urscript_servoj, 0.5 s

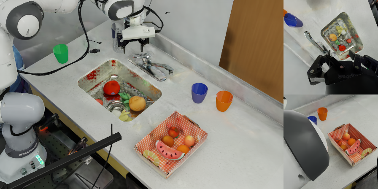R joints 38 16 -46 -109 13 118 -66, 595 -47 219, -3 0 -100, -79 61 2, 75. Camera -265 -872 1288, 49 44 -75, 67 -74 0
servoj([0.6661, 0.2776, -0.8075, -1.9010, 0.2344, 2.0618, -1.1495])
rq_move(38)

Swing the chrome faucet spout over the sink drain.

servoj([0.2709, 0.6353, -0.6998, -1.4309, 0.4226, 1.9141, -1.6292])
rq_move(37)
